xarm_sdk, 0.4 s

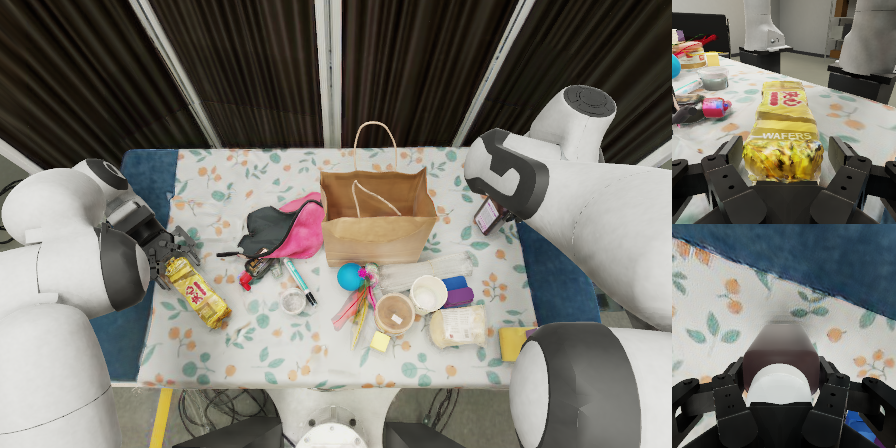R 575 -360 124, 0 0 -100, -92 -38 0, 57. L 421 356 30, -68 -69 -26, -72 70 1, 75. Camera 206 -37 874, 38 4 -92, 4 -100 -3
right.set_servo_cartesian([574.6, -360.1, 123.9, 179.9, 0.0, -67.4])
right.set_gripper_position(571)
left.set_servo_cartesian([420.8, 356.3, 29.9, 178.0, -75.1, -132.3])
left.set_gripper_position(749)

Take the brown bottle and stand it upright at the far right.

right.set_servo_cartesian([575.7, -358.9, 121.0, 180.2, 0.0, -67.4])
right.set_gripper_position(250)
left.set_servo_cartesian([421.0, 354.2, 27.9, 179.0, -75.3, -133.1])
left.set_gripper_position(723)
